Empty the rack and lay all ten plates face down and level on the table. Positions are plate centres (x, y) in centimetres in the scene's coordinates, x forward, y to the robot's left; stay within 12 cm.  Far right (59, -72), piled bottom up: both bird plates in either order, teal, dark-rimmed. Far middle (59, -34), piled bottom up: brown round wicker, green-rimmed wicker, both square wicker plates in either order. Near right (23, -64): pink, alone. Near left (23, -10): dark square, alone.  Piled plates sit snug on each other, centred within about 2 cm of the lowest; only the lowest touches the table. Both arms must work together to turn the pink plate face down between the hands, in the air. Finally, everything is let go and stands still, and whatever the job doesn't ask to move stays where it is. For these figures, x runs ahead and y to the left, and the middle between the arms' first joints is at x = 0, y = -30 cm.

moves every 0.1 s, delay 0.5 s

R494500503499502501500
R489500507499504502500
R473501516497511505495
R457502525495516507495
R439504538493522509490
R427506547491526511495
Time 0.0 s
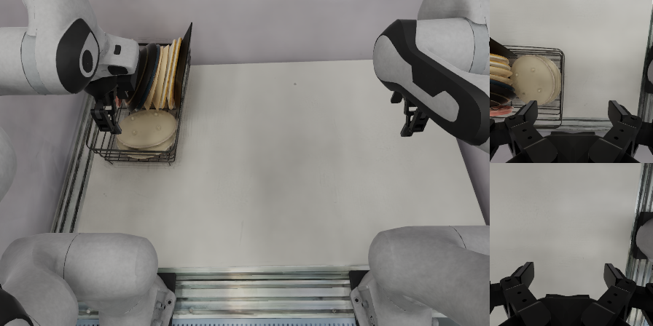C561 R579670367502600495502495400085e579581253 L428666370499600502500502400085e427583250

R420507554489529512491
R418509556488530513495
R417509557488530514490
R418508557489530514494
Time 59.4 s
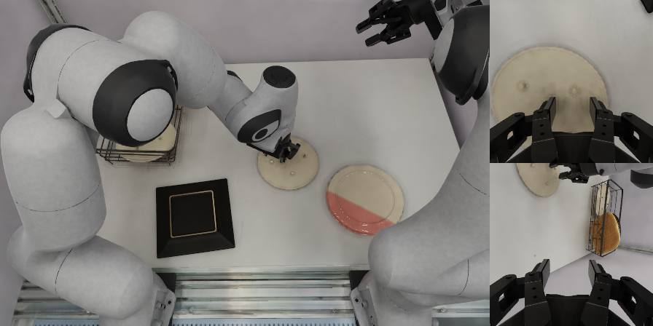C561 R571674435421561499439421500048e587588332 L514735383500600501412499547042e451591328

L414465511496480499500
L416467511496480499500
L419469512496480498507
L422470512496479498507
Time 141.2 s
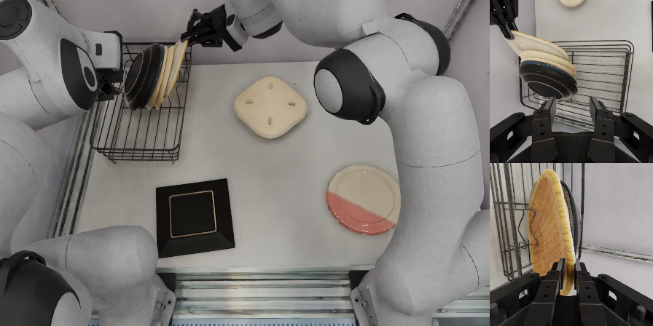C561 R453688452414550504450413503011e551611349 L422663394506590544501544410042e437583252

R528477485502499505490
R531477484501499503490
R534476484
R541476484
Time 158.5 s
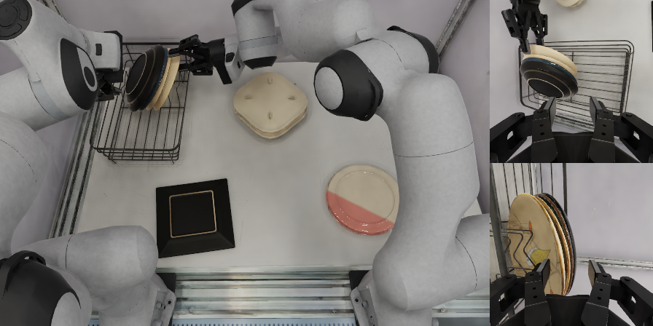C561 R443699443402522503479402503048e552620355 L422663394506590544501544410042e437583252

hold
R499499498
R500499498
hold
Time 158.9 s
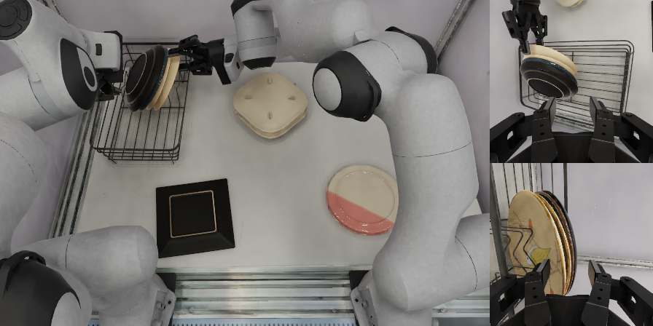C561 R442699444402522504479402502048e551621355 L422663394506590544501544410042e437583252

hold
hold
hold
hold
hold
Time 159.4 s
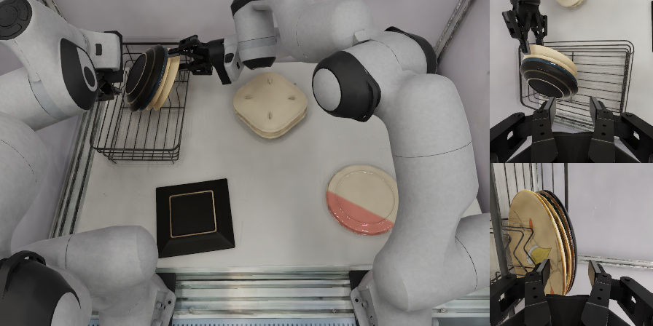C561 R442699444402521504479402502048e551621355 L422663394506590544501544410042e437583252

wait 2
R500497499
R500495499
R500493500
R499492500
R500492500500500500460
R501493499500500500460
R501495499500500500460
R502496499499500500470
R502495499499500500484
R501492499
R499490498499499501495
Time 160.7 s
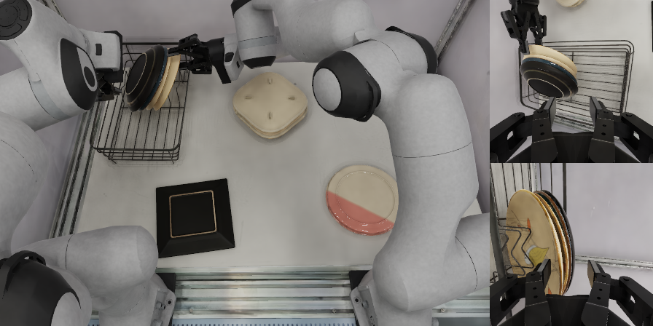C561 R442698444402521504479402501039e551620355 L422663394506590544501544410042e437583252

R499490498499499501495
R499491498499499501495
R499490498
R499491498
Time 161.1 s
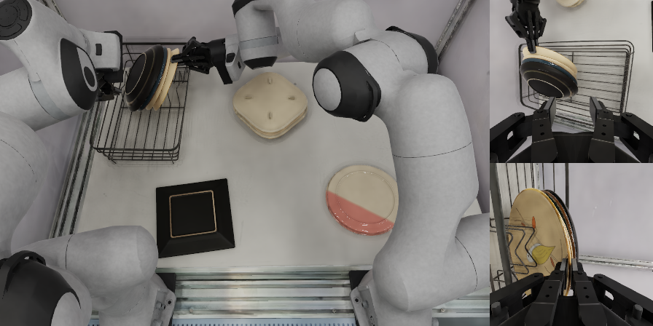C561 R443699444403522504478402501005e551620355 L422663394506590544501544410042e437583252

R499491498
R499491498
R499492498
R499493498
R499496498
R499498498
hold
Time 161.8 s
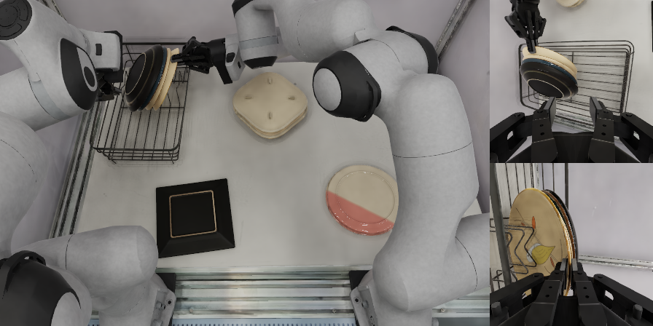C561 R443699444402522504478402501005e551620355 L422663394506590544501544410042e437583252

hold
R502499499500500502495
R505500499501500503495
R510500499501500505495
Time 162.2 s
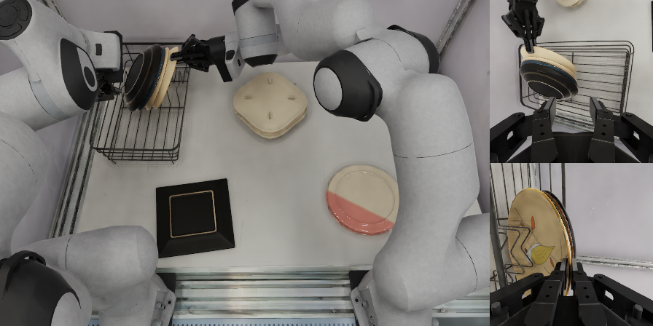C561 R443697444402522503478402502005e552619355 L422663394506590544501544410042e437583252

R514500500502501507495
R517500501502501508495
R520500502502502509495
R520497503502503511495
R520495504502503511495
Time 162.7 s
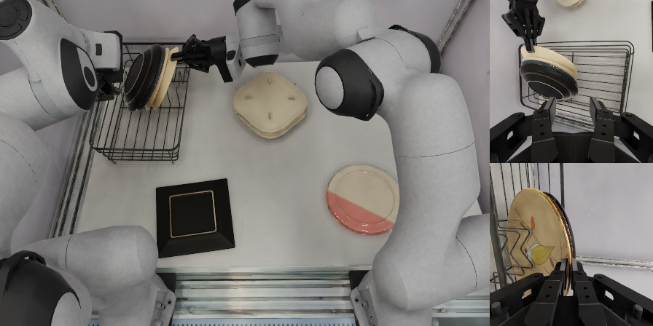C561 R444697443402520502480402503005e553619355 L422663394506590544501544410042e437583252

R520492504502504511495
R519489504502504511495
R517483503502504510495
R515479503502504508495
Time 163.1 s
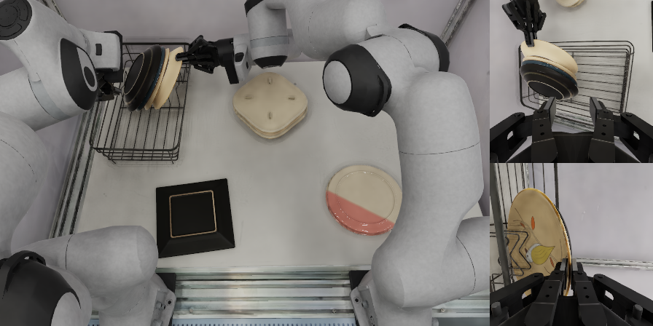C561 R448696442401513500487401502005e556619356 L422663394506590544501544410042e437583252

R517473502501504506495
R519468502501503505495
R526464502501503503495
R530462502501504502495
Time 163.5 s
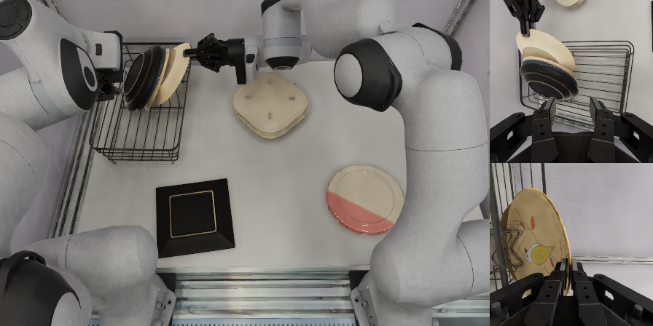C561 R455691442400500500500400502005e561618357 L422663394506590544501544410042e437583252

R539466502500504501495
R547470500499503500495
R557480499499504500495
R565488499499504499495
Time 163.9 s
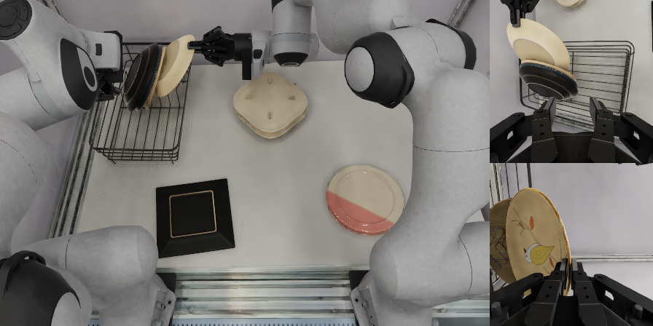C561 R459682442400495500505400501005e566614355 L422663394506590544501544410042e437583252

R572502498499509498495
R576510497499513498495
R580520495500519498495
R583525495501525499495
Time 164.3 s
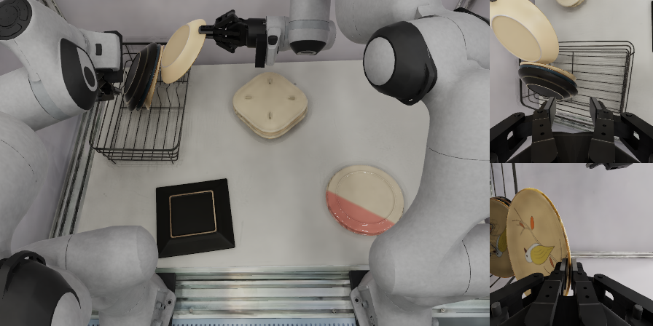C561 R469671442400493501507400500005e570606351 L422663394506590544501544410042e437583252

R585529494502529499495
R586530493502530499495
R587529492502531499495
R588527493502531499495
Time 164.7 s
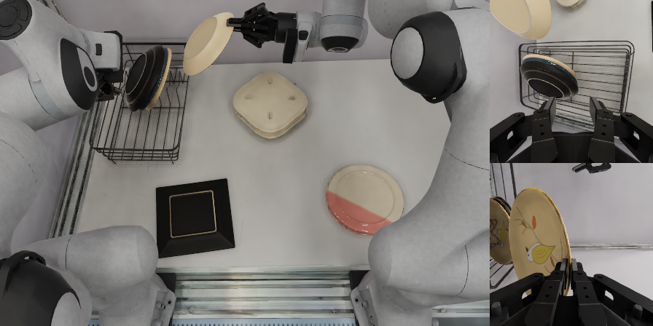C561 R488667442401493507508400501005e578599345 L422663394506590544501544410042e437583252

R589526494502532499495
R589526494501531498495
R589526494501531498495
R589526494501531498495
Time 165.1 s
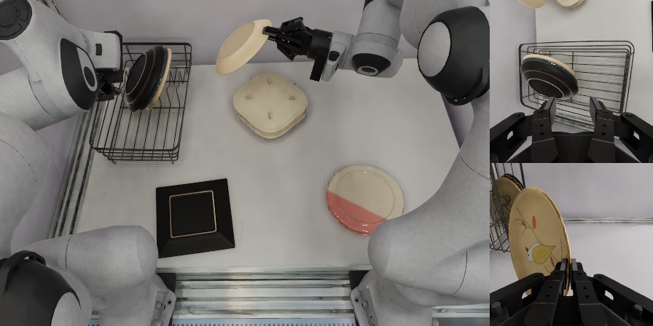C561 R515674439407491535509400498005e584591337 L422663394506590544501544410042e437583252

R589525494502531498495
R589526493502531498495
R589526493502531498495
R589527492501531498495
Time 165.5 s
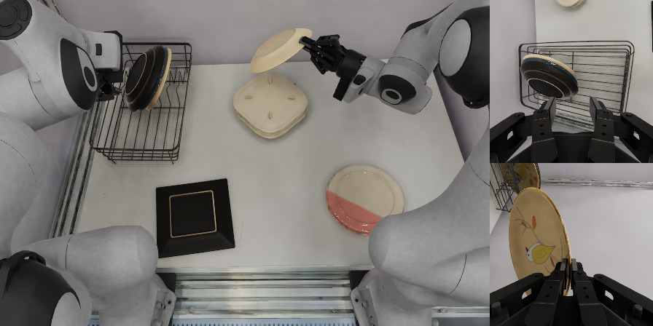C561 R539681437421490560509400496005e589588332 L422663394506590544501544410042e437583252

R584529493501529498495
R580532493500527497495
R560540496500521497495
R543547498500515497495
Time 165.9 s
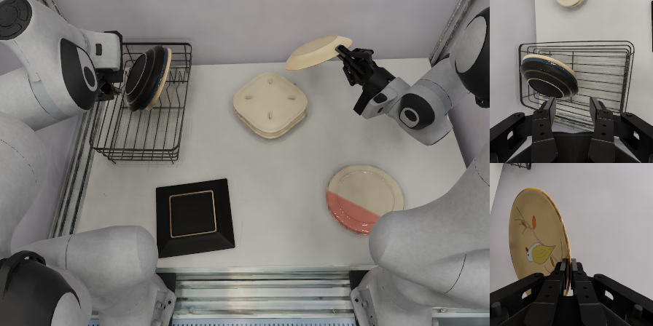C561 R564687435442489581509401492005e593587329 L422663394506590544501544410042e437583252

R525547501499509497495
R515545503499506497495
R511535506499504496495
R511525508499503496495
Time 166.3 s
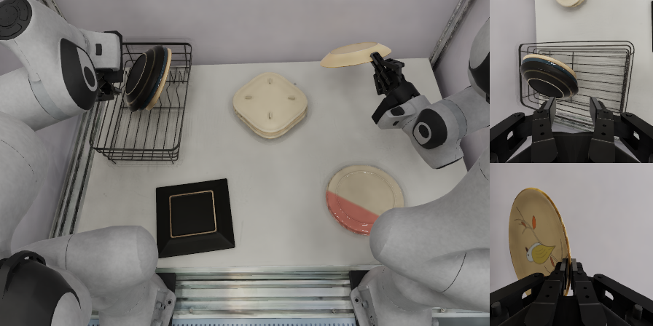C561 R584690433462487592507401489005e597588329 L422663394506590544501544410042e437583252

R511519508499503496495
R511515507499503496495
R511515506499503496495
R510516505499503496495
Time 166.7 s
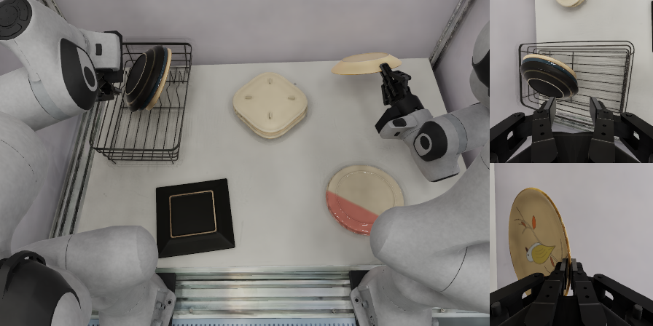C561 R590699430470487594507401489005e601592333 L422663394506590544501544410042e437583252

R509516504499503496495
R505514504499502497495
R500509503
R497504502
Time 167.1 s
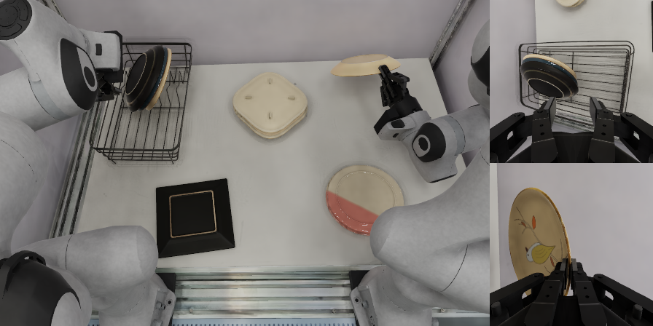C561 R590700431470487594507401489005e602594335 L422663394506590544501544410042e437583252

R497499501
R498496500
R500496499
R502496498
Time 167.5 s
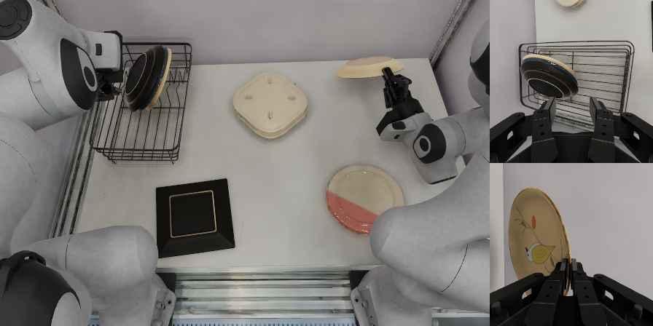C561 R593704432472488595504401489005e603596337 L422663394506590544501544410042e437583252

R502496498
R501496498
R500496498
R500496498
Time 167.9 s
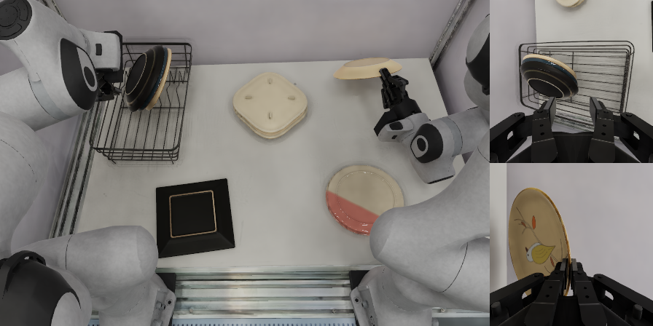C561 R592705433472489595503401489005e603597338 L422663394506590544501544410042e437583252

R500496498
R500497498
R499498498
R499500497
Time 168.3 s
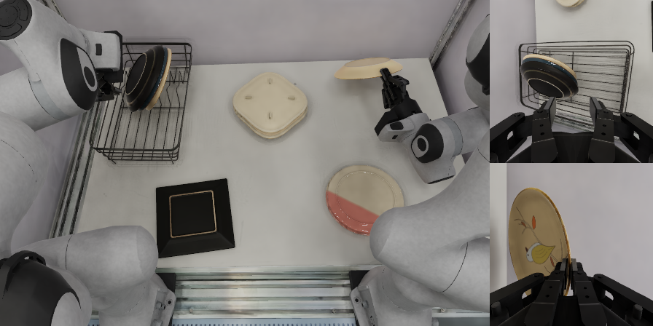C561 R593705433472489595503401489005e603597338 L422663394506590544501544410042e437583252

R499501497
R500501498
hold
hold
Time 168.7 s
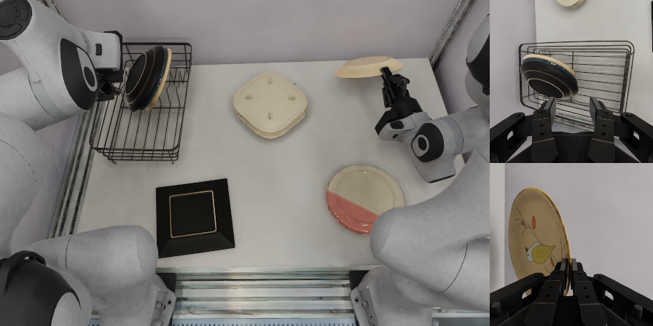C561 R593704433472488595503401489005e602596338 L422663394506590544501544410042e437583252

hold
hold
R501505502500499500495
R502511502500498500495
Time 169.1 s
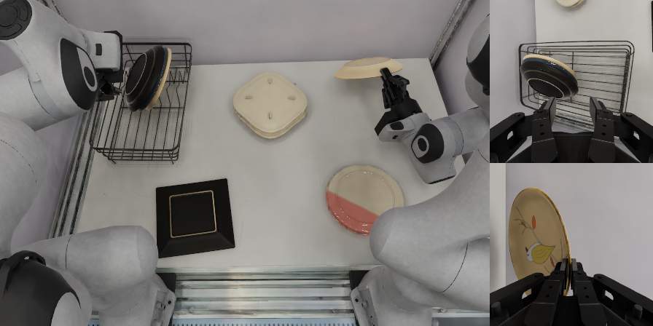C561 R592704432472489595503401489005e602596338 L422663394506590544501544410042e437583252

R503519503501497499495
R504526504501496499495
R503529505501496499495
R502528505502496499495
R500525505502497499495
R499521505502497498495
R498517504502497498495
R498512503503497498495
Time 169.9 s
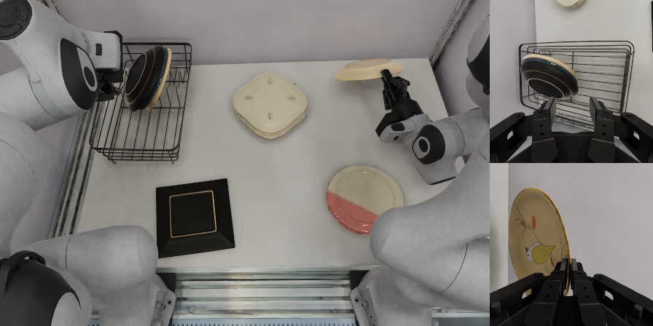C561 R593706432471489595503401490005e603597338 L422663394506590544501544410042e437583252

R499512500500497497514
R500514497498498497506
R501517495494498495511
R500520492489497494500
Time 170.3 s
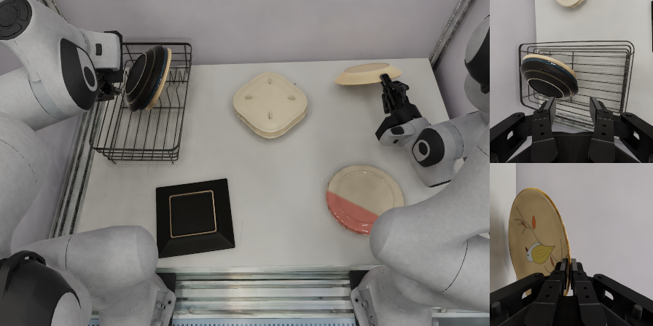C561 R594711432471490595504401491005e605601341 L422663394506590544501544410042e437583252

R500523490485497493509
R499522488483497493505
R498521487483497494510
R496522487482497494505
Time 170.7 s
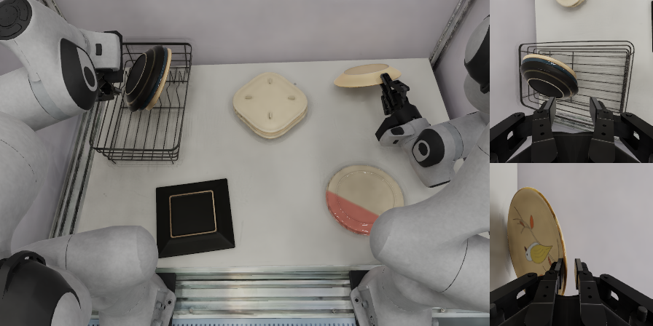C561 R594712433471490595504400491014e605601342 L422663394506590544501544410042e437583252

R495523487482497494510
R496525488482497494506
R496526490482497495511
R497527491482498495506
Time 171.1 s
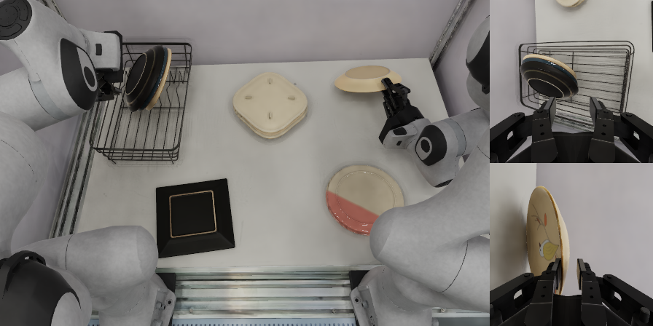C561 R596717431471505596498400505021e604598339 L422663394506590544501544410042e437583252

R498527493483498495511
R499527496483498494505
R500526499484498494511
R500525501485498495505
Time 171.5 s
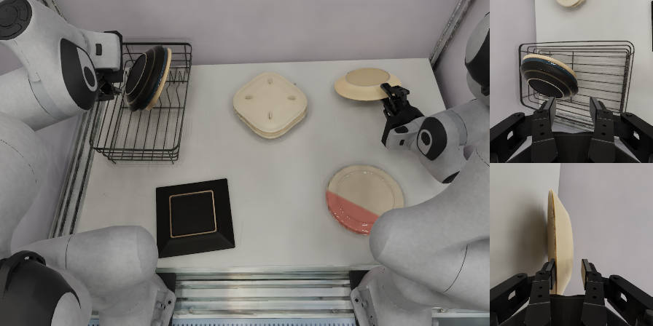C561 R596721428470520593494402519031e601595337 L422663394506590544501544410042e437583252

R500525502487499495505
R500525501488499496500
R500523501491499497500
R500522501494499498500
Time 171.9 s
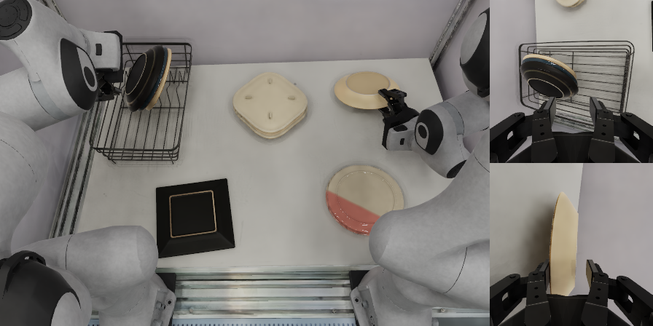C561 R595727426471537588489407535043e598593336 L422663394506590544501544410042e437583252

R502520498496499498500
R503520495496499498500
R504519490496499498500
R505519485496498498500
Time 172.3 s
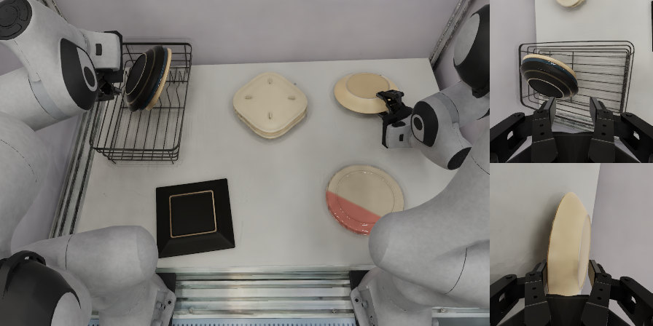C561 R595731426472546584487411544048e596593336 L422663394506590544501544410042e437583252

R505518481497498498500
R505516479497498498500
R503514480498497498500
R502511482499497498500
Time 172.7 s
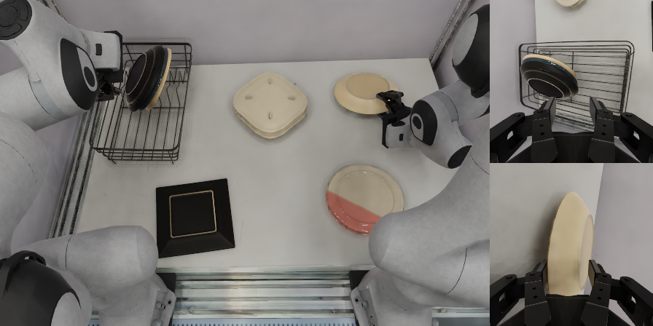C561 R596731425472547584486412545048e596593336 L422663394506590544501544410042e437583252

R501508486499496498500
R501507490500496498500
R501506492500496497500
R500507493499497497500
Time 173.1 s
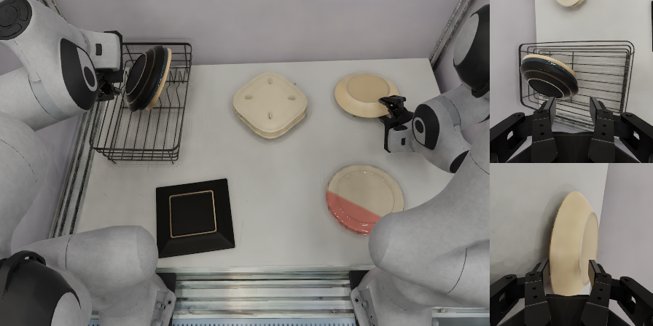C561 R597733422474549583487413547048e596593336 L422663394506590544501544410042e437583252

R500508492499496497500
R500509492499496498500
R500508493499497498500
R501507496
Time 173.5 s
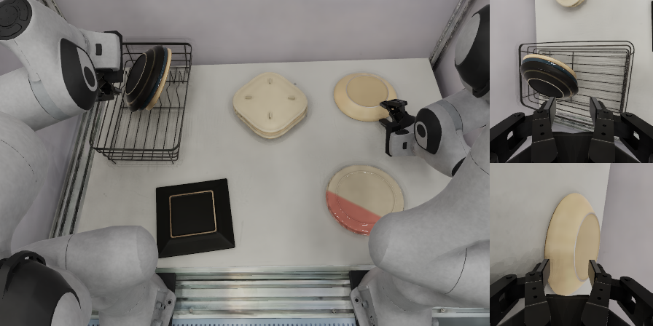C561 R598734419473549583488413547048e596593336 L422663394506590544501544410042e437583252

R500506499
R499505501
R500504502
R500504502
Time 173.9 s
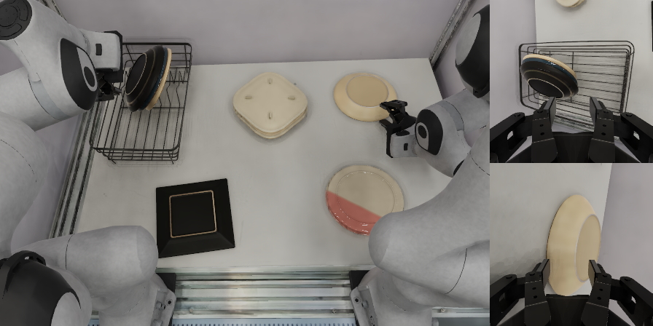C561 R598734418472549582486413547048e596592336 L422663394506590544501544410042e437583252

R500504502
R501503502
R501502502
R502501503
